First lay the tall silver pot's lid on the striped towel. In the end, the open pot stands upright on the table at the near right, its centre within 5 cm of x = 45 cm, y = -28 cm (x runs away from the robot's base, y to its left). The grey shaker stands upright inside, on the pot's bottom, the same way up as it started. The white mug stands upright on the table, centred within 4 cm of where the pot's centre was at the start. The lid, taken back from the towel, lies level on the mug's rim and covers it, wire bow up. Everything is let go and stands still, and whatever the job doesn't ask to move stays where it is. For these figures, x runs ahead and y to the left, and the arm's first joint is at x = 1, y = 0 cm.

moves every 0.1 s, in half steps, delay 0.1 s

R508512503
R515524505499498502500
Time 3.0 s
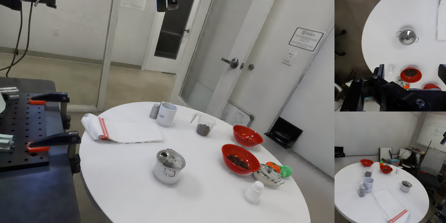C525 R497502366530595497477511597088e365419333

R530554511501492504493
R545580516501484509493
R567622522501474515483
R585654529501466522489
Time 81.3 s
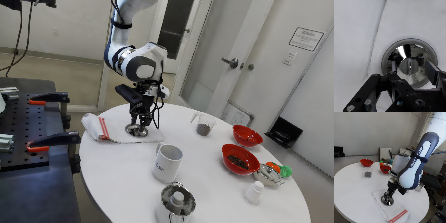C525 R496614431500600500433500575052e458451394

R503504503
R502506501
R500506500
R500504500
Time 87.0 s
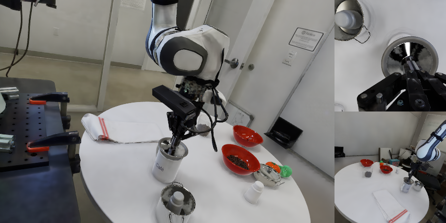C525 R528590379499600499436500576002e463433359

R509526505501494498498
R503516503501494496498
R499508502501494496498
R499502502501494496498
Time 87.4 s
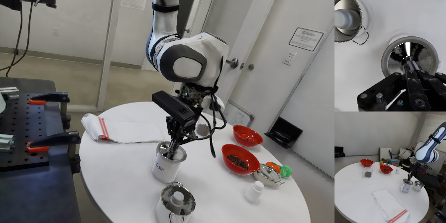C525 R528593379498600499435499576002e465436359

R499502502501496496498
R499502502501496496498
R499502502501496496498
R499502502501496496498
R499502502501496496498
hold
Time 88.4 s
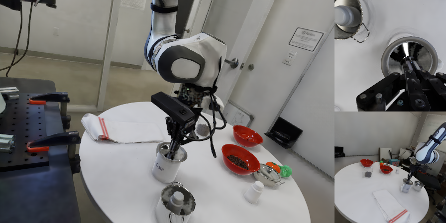C525 R528593379500600500434500575009e465436359

R500498500500500500526
R502496501500502500517
R502496501500502500509
R502496501
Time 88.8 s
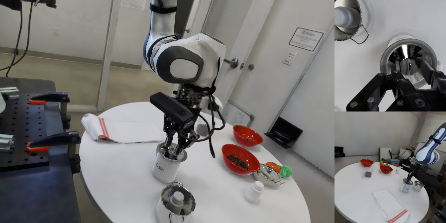C525 R527594379500600500433500575040e465436359

R502496501
R502496501
R502496501
R502496501
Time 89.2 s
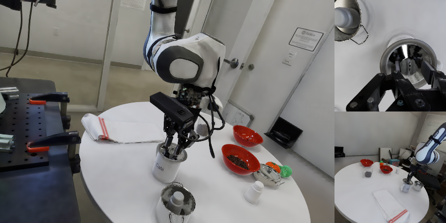C525 R527594379500600500434500575041e465436360

R503496499
R503496499
hold
hold
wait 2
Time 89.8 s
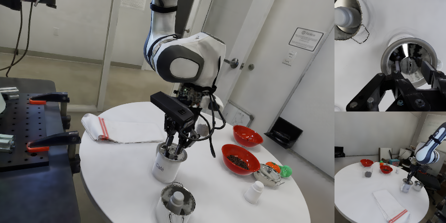C525 R528593379500600500434500575041e465436359

hold
R494488498
R488474498
R488444498
R484416496
R484392496
R482378498
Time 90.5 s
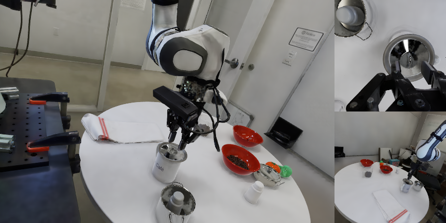C525 R529587379501600500434501575041e461432359

R477388498
R475404498
R475434498
R476458496
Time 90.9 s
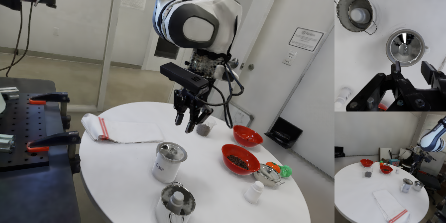C525 R529571379501600500434501575041e451423356

R484486498
R492506499
R494512500
R494512500
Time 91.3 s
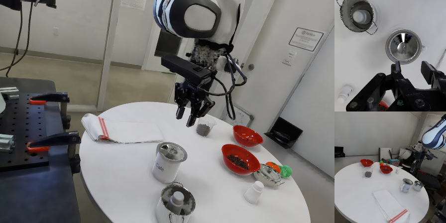C525 R528567379501600500434501575041e448421355

R494512500
R494512500
R496510501
R498508499
R501504498
hold
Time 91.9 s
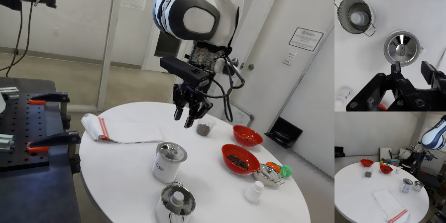C525 R527568379500600500434500575041e449421355

R504498501
R504498501
R504498501
R504498501
R504498501
hold
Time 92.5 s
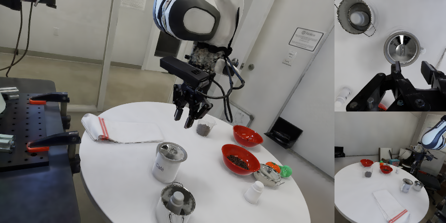C525 R528568379500600500434500575041e449421355

hold
hold
hold
hold
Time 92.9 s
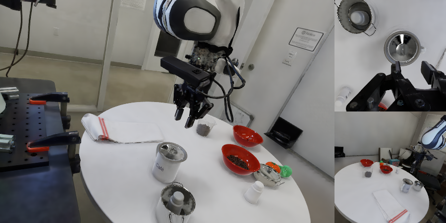C525 R528568379500600500434500575041e449421355

hold
hold
hold
hold
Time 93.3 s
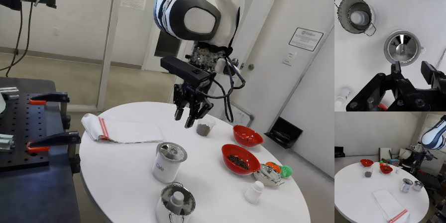C525 R528568379500600500434500575041e449421355

hold
hold
hold
hold
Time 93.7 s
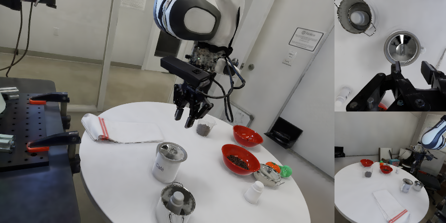C525 R528568379500600500434500575041e449421355

done
